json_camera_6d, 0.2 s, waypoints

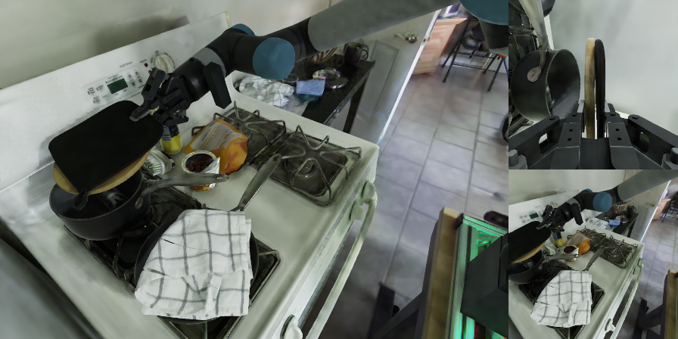R -213 -97 519, -64 69 -34, -17 -57 -81, 17. Camera 510, 1 -71 -70
{"arm": {"position": [-0.213, -0.097, 0.519], "rotation": [0.746, 0.459, -0.483, -0.174, -0.566, -0.806], "gripper": 0.017}}

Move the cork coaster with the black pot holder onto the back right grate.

{"arm": {"position": [-0.199, -0.122, 0.521], "rotation": [0.750, 0.471, -0.465, -0.160, -0.553, -0.818], "gripper": 0.000}}
